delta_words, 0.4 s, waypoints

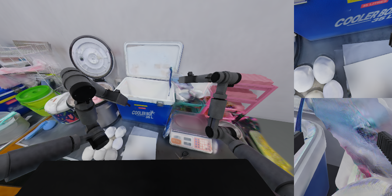R 296 321 609, -6 50 86, 100 0 7, 69. L -157 366 384, 21 84 50, 93 0 -38, 92. Base. Camera 746, 0 64 77, 100 0 0

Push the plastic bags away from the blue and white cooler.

R left 10 down 30 away 10 tipnear 5 cw 1 close 69 L right 0 tipaway 0 open 1 B500500500
